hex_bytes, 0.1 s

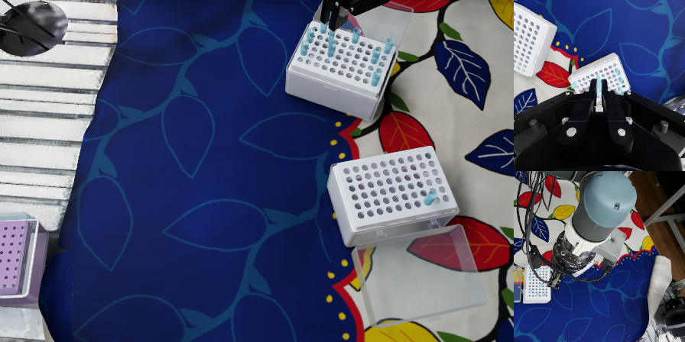R 82 407 391, 0 100 0, -67 0 74, 9. Camera 564, 0 89 45, 100 0 0

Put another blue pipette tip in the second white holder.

80B7EA802800800800FFF
